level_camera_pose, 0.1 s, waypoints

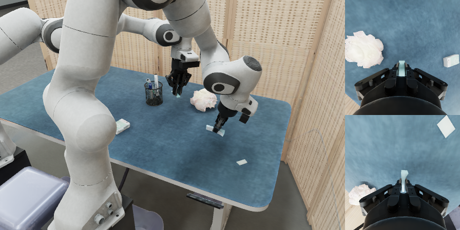R 172 633 868, -22 94 27, -44 15 -88, 10. L 19 594 1097, -9 99 -15, -82 -15 -55, 16. Camera 691, 0 55 83, 100 0 0
R543658467478594527456515412010 L505648524491599485418485445016

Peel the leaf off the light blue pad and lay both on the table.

R532657470477588541472534410000 L505643514492593464440467427000
